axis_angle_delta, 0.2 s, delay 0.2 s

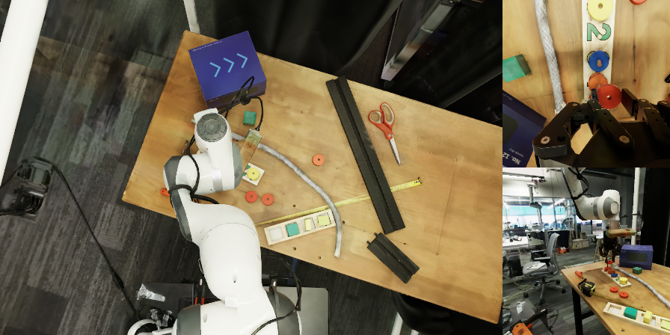R 587 100 90, 2 3 -100, -91 42 -1, 35. Camera 332 -14 1374, 17 1 -99, 6 -100 0

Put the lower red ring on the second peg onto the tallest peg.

position: 1.8 2.4 0.0; rotation: -0.74 0.49 -0.46 2.4; gripper: 2.0
